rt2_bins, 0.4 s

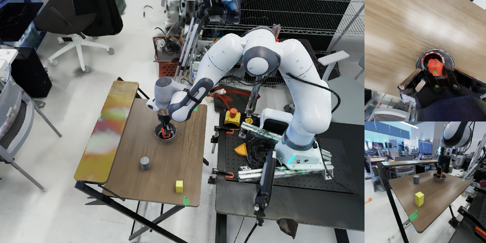R 621 -46 45, 1 0 -100, -43 90 0, 41. Camera 403 809 1174, 10 -63 -77, -99 -16 1

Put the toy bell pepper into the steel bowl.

0 128 128 130 128 130 128 78
